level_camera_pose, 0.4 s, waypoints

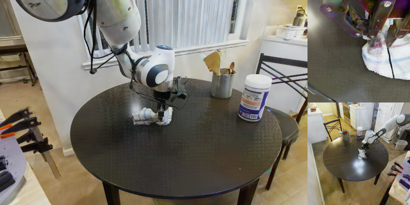R 18 468 739, -5 99 15, 2 -15 99, 21. Camera 506, -2 47 88, 100 3 0
R505617435495599515502485599021

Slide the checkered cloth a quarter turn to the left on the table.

R505617435495599514500486599000
